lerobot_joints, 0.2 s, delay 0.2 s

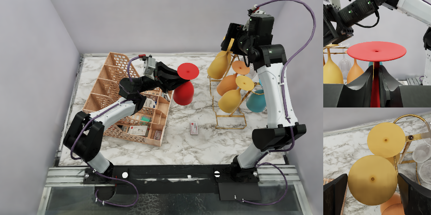R joints 8 95 118 -51 7 14, 444 -254 391, 88 1 -48, -8 -98 -18, 76. L joints -35 92 60 75 47 -35, 271 -44 407, 0 -89 46, -100 0 1, 10. Camera -167 46 973, 48 0 -88, -1 -100 0
{"right_j1.pos": 8.0, "right_j2.pos": 95.3, "right_j3.pos": 118.0, "right_j4.pos": -50.5, "right_j5.pos": 6.9, "right_j6.pos": 14.2, "right_grip.pos": 87, "left_j1.pos": -34.6, "left_j2.pos": 92.2, "left_j3.pos": 60.2, "left_j4.pos": 75.3, "left_j5.pos": 46.8, "left_j6.pos": -35.0, "left_grip.pos": 12}

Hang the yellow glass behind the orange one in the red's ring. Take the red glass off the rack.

{"right_j1.pos": 8.1, "right_j2.pos": 94.2, "right_j3.pos": 116.5, "right_j4.pos": -49.7, "right_j5.pos": 5.6, "right_j6.pos": 14.1, "right_grip.pos": 40, "left_j1.pos": -34.6, "left_j2.pos": 92.2, "left_j3.pos": 60.2, "left_j4.pos": 75.3, "left_j5.pos": 46.8, "left_j6.pos": -35.0, "left_grip.pos": 0}
